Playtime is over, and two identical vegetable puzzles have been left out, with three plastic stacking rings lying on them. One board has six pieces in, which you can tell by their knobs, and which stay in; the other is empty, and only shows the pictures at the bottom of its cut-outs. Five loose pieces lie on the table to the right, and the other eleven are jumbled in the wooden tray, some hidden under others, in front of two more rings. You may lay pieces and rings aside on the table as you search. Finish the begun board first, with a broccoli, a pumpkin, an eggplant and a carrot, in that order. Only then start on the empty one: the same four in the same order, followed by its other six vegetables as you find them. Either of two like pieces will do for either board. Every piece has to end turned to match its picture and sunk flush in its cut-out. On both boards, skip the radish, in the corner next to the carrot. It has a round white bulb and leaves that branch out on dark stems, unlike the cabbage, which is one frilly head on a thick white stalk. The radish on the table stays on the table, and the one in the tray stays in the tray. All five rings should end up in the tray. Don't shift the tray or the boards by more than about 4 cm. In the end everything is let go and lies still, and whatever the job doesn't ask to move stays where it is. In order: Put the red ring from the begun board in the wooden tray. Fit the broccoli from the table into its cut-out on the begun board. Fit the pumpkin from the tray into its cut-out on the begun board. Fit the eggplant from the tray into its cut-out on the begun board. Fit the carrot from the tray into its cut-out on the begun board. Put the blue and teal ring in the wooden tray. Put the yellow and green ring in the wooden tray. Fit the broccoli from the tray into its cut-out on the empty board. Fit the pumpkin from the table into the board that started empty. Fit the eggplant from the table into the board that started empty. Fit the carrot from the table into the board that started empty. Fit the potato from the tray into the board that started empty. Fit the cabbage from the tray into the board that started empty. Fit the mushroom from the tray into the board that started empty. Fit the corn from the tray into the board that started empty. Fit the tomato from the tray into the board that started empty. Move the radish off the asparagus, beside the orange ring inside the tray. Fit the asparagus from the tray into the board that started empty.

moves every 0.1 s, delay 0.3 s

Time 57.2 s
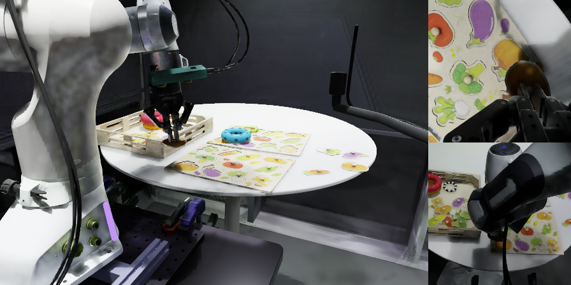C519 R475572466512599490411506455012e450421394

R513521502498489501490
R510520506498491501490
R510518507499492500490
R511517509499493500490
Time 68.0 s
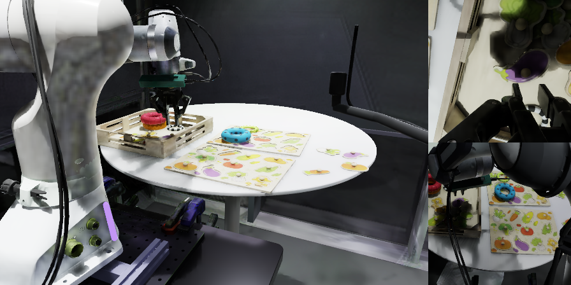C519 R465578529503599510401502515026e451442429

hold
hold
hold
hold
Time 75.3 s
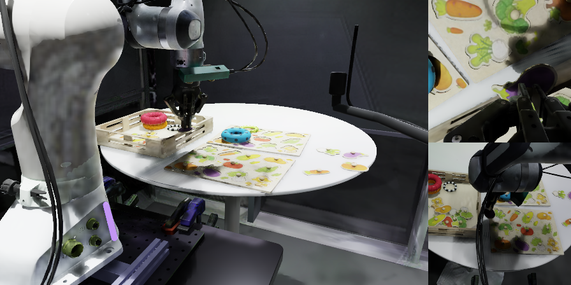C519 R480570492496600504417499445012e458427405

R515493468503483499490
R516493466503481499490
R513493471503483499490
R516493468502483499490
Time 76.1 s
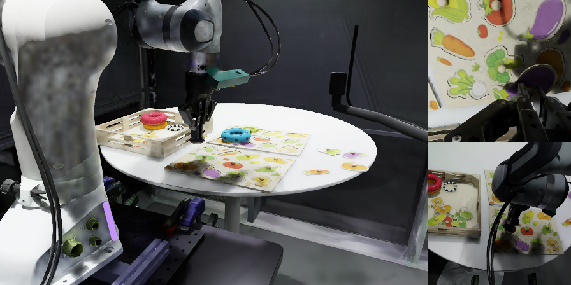C519 R489570471493600502442497418012e458423395

R515502474502484499490
R515511479502484499490
R512517486503484499490
R511521490503485500490
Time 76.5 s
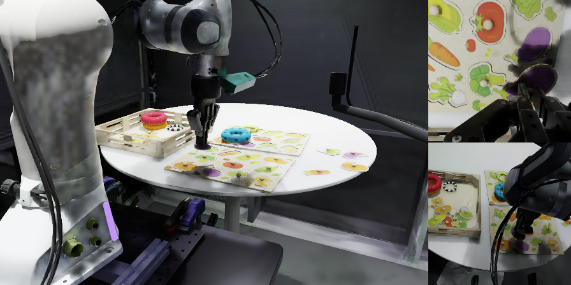C519 R493572461491600501459497409012e458422392

R509519495502489500490
R509519500502492500490
R508518504502493499490
R508517506502494499490
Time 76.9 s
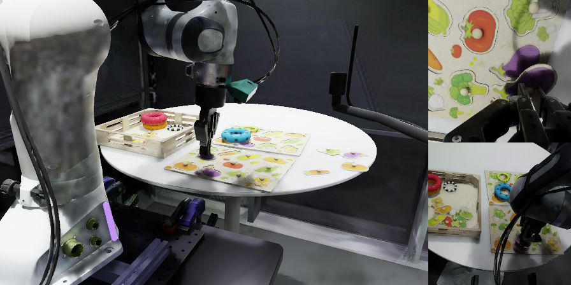C519 R495576454491600500474498403012e460422392

R508515507502495499490
R508513507501496499490
R509510507501497499490
R509507508
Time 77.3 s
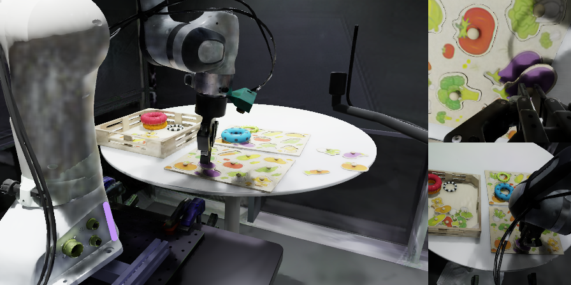C519 R495581453490600500482498402012e463424395

R510504509
R511503509
R511502510
R511503510
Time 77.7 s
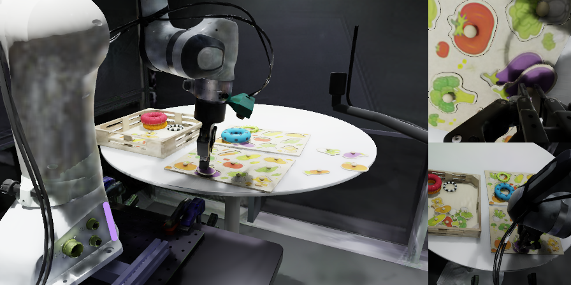C519 R495584452490599500485498401012e465425397

R511504509
R511505509
R511505509
R511505509
R511505509
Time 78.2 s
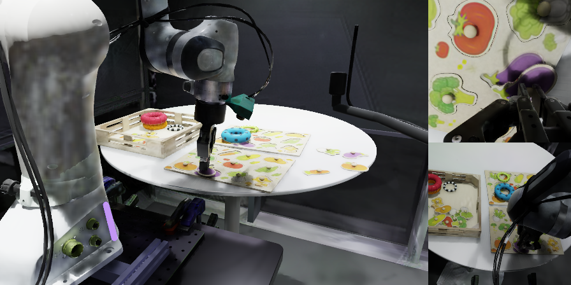C519 R495585452490599500485498401012e466425397

R511504509
R511503509
R512502509
R511502509
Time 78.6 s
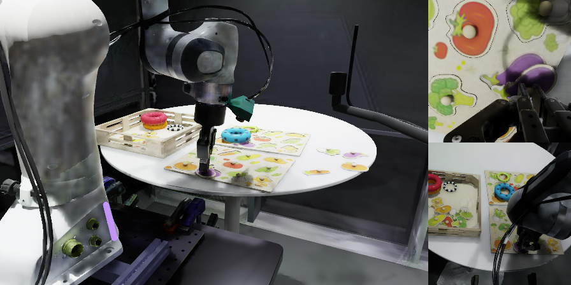C519 R495585452490599500485498401012e467426398

R510502508
R507502505
R503501503
hold
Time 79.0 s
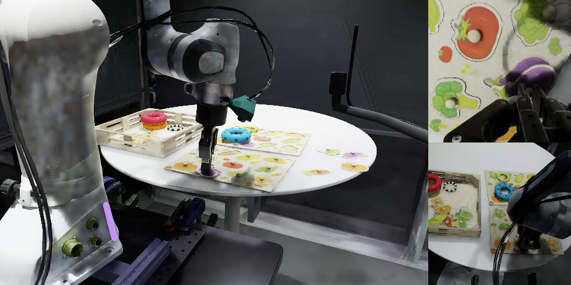C519 R496586454490600501485499401012e467426399

hold
R498501499
R498501499
R498501500500502500490
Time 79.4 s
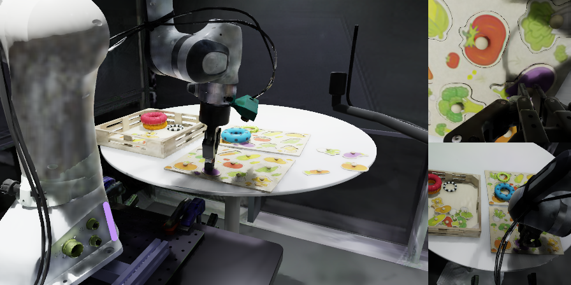C519 R498586455491600501486500401012e468427399

R499501500
R499501501
hold
R499500501
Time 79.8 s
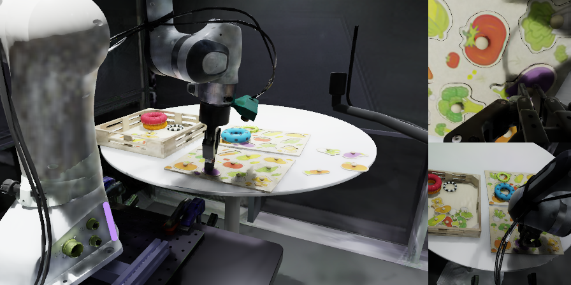C519 R498586455491600501486500401012e468427399

R499500502
R500500502
R500501502
R501499502
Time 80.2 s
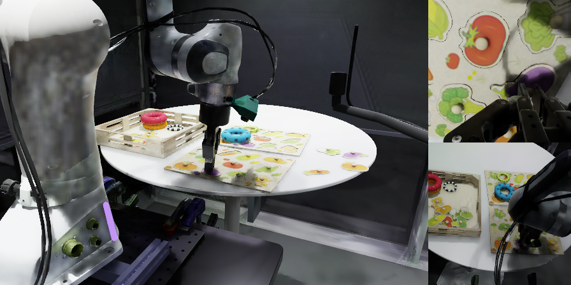C519 R498586455491600501485500401012e468427399

R501499503
R501499502
R501499502
R501500502
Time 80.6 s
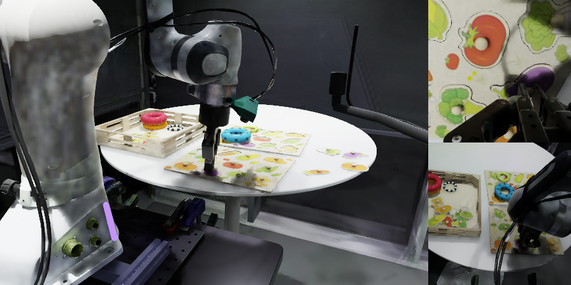C519 R498586455491600501484500401012e469427400

hold
R500501501
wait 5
R500501500500500500515
R500500500500500500515
R500500500500500500514
R500499500500500500506
R501497500
R501497500
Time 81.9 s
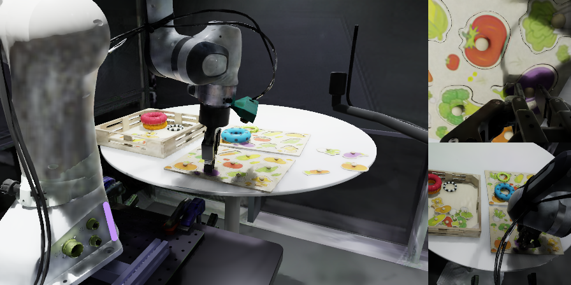C519 R498587455491600501484499401024e469427400

R500497500
R500497499
R500497499
R500497499
R500497499
R500497499
R500497499
R499497499
R499498498
R498499498
R498500497
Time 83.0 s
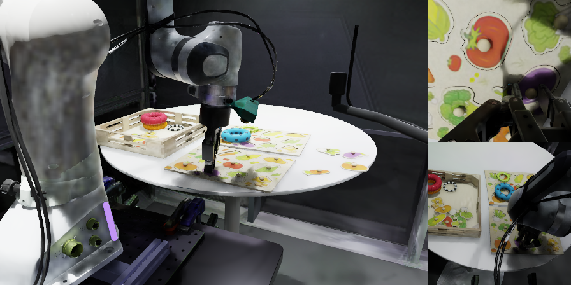C519 R498587456491600501484500401027e469428400

R498500497
R498500498
R499500498
hold
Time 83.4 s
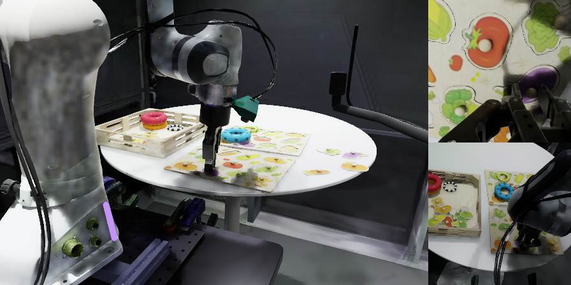C519 R498587456491600501484500401027e469427400

hold
hold
hold
hold
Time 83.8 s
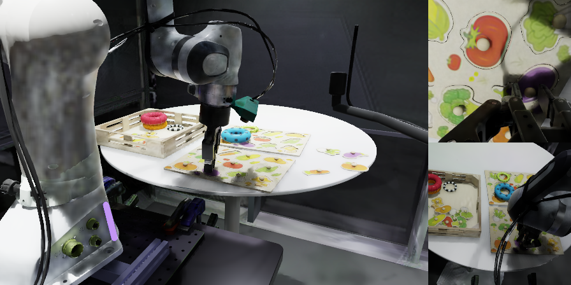C519 R498587455491600501484499401027e469427400

hold
R500488500
R500477500500501500500
R492460509500506499500
R484446517499511499500
R473455527499512498500
R465468534500511498500
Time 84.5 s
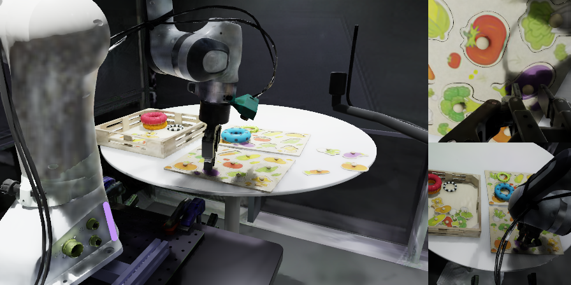C519 R498584455491600501483499401027e467426398

R462484537500510498500
R470496528499507499500
R473502528499507500500
R474503532499508500500
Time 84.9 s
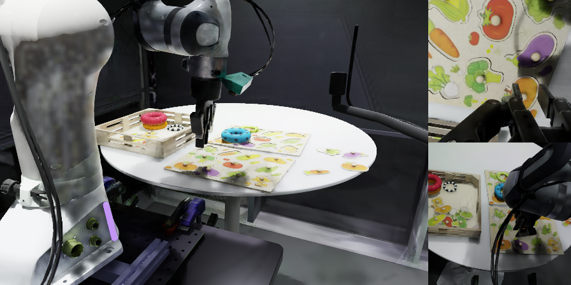C519 R490571464493600502471499404027e457422392

R472504539499509499500
R476505536499507500500
R473507539499507500500
R472507540499508500500
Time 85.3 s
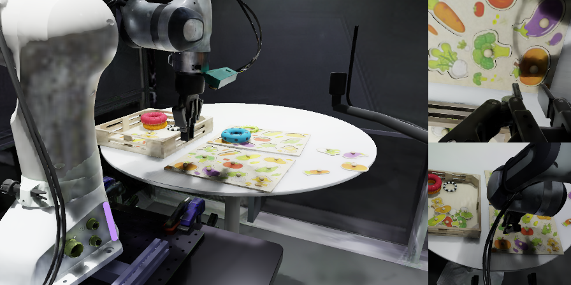C519 R481569470494600501463499407027e454421393

R470508544499509500500
R474508538499507500500
R472508539499507501500
R472508540498508501500
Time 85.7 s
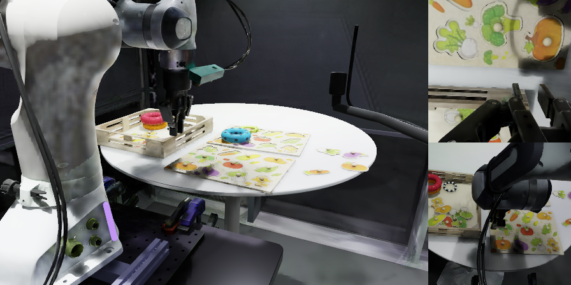C519 R473569478496600502455500411027e453422397

R469508544498509500500
R473508539499507500500
R472509540499507500500
R471510540499508500500
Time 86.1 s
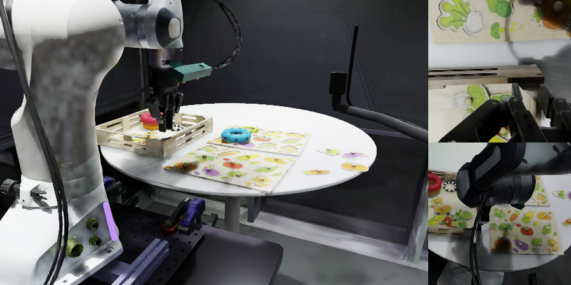C519 R465569486497600501449499414027e453424401

R469510544498509500500
R475510538498507500500
R474510540498507500500
R474511541499508500500
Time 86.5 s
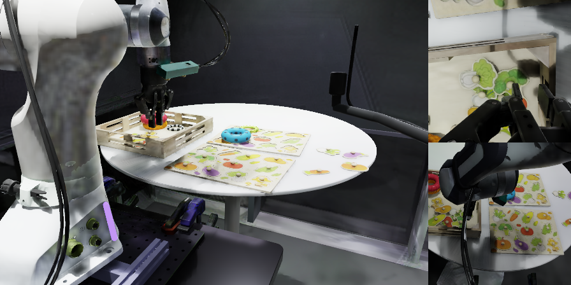C519 R456569495498600501442500418027e452426406

R471511544499509500500
R476511538499507500500
R475512539499508499500
R474512540498508499500
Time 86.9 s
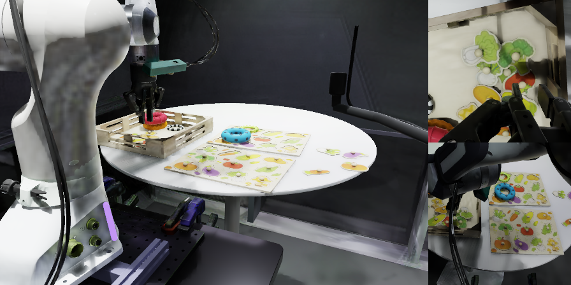C519 R446568505498600501435500424027e450429412

R471512544498509499500
R476512538498507499500
R476515539499508499500
R478517537499508499500
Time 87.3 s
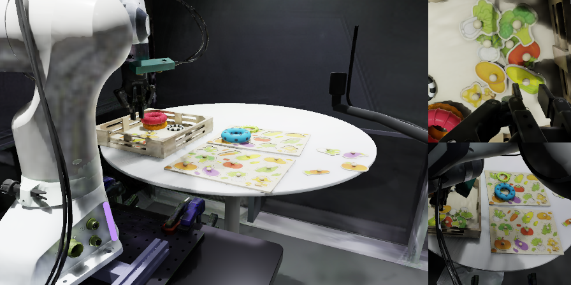C519 R439568512499600501430500429027e448432417

R480517535499507499500
R481517532499506499500
R485517528499505499500
R491520522499505499500
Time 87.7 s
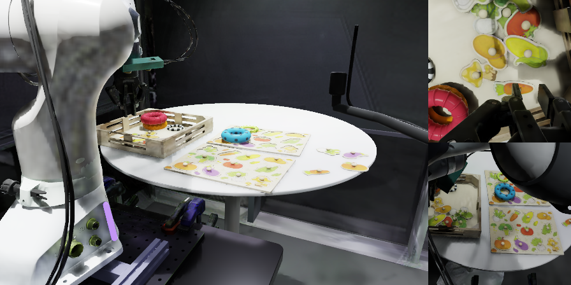C519 R430569521500600501424500435027e444436423

R495522517499504499500
R499524513499504499500
R500524511499503499500
R499523511499503499500
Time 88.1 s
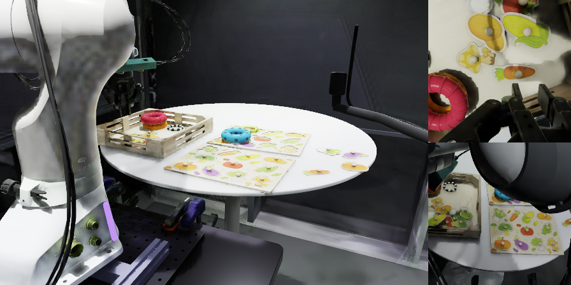C519 R426570526500600501421501439027e443439426

R498523511
R498522511500502499500
R499519510
R499517510
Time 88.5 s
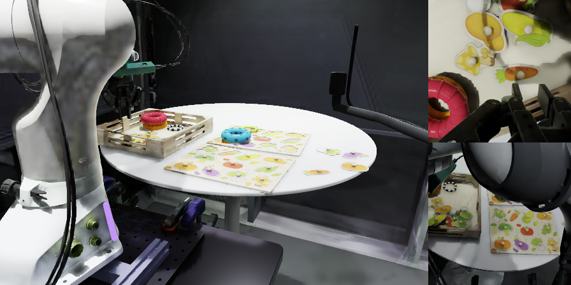C519 R426573527501600500419501442027e442441429

R500514510
R500513509
R500513509
R500513509
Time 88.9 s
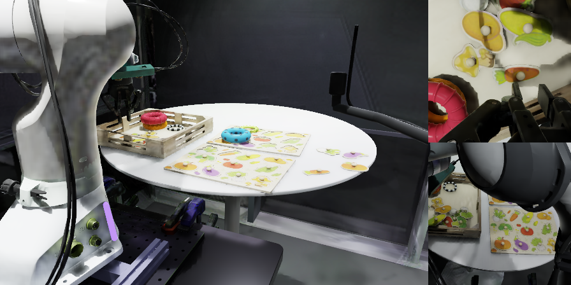C519 R425575527501600499418501443027e441442430

R499512508
R499510507
R499506504
R500501502
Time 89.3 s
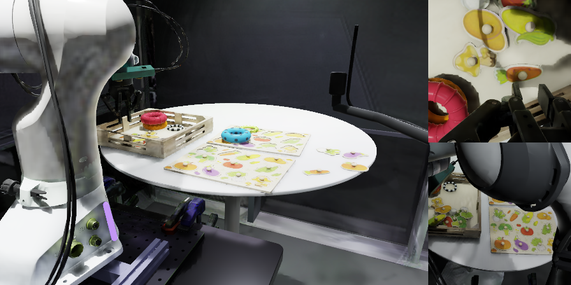C519 R426576528502600500418501443027e441443431

R500498500
R500496499
R500496498
R500497497
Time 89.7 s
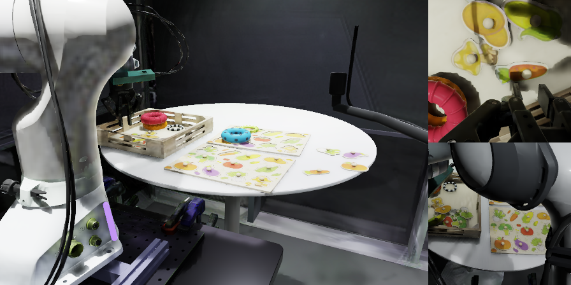C519 R425579529502600500418501443027e441446433

R501497497
R501497497
R501497497
R501498497
R501498497
R501499496
R501500496
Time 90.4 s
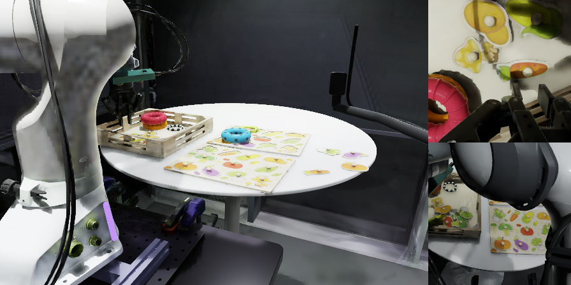C519 R425579530502600500418502443027e441446433

R500500496
R500500496
R500500498
hold
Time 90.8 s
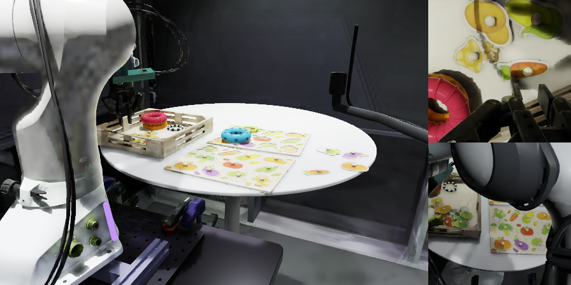C519 R425578530502600501418502443027e441445433

hold
hold
R501507498
R502512496
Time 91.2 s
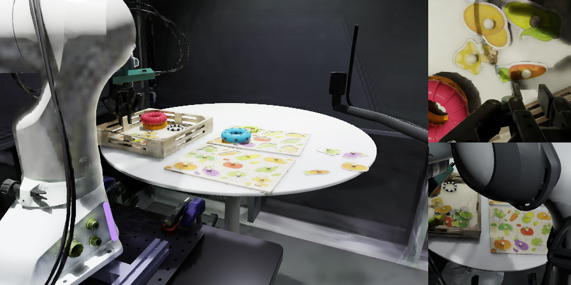C519 R425578529502600500418502443027e441445432

R503516496501501501500
R502515499
R501515501
R500514502
R500515503
R501516504
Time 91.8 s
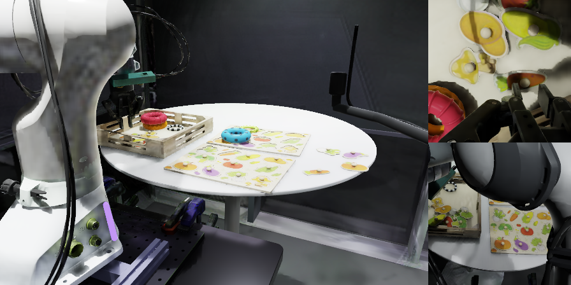C519 R426581527502600499418501443027e441445432

R501517505
R501517505503500501500
R500514506503500501500
R500512506
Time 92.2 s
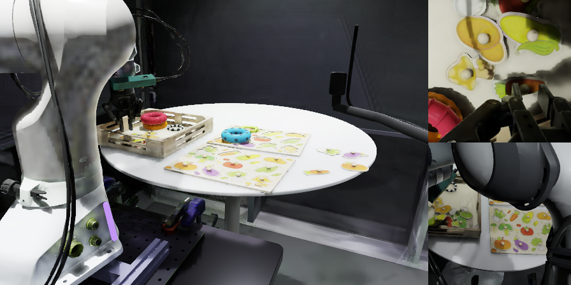C519 R427583525502600499418501443027e442445433

R499509507
R499507507
R499507507
R499507507
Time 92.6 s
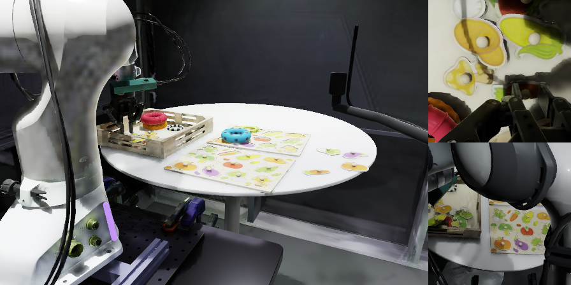C519 R427585525501600500418501443027e442446433

R499507506
R500506505
R500503504
R501501504
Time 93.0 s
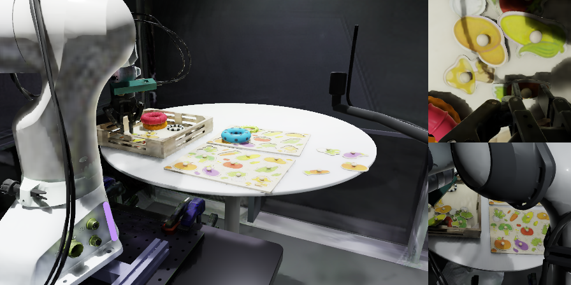C519 R427586526501600501418502443027e442446434

R501499504
R500498503
R500499502
hold
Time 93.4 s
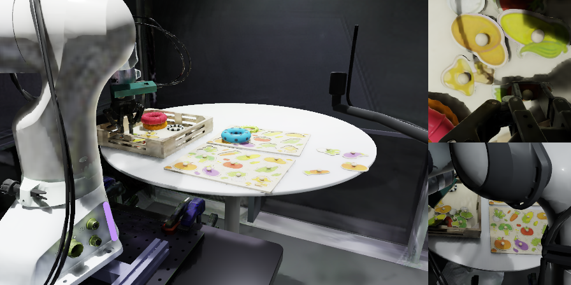C519 R427587526501600502418502443027e442447434

hold
hold
hold
hold
